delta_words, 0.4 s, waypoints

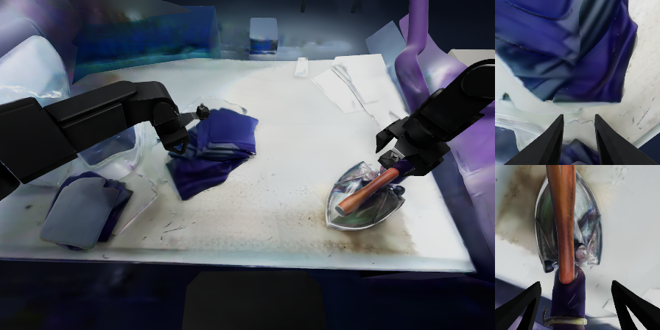R 342 445 267, 0 100 1, -55 -1 84, 74. L -194 510 354, 0 100 -2, 49 -2 -87, 32. Base. Camera 636, 0 87 50, 100 0 0

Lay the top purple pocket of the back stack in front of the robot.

R right 0 tipaway 0 open 1 L right 41 down 1 away 18 cw 6 open 2 B500500500
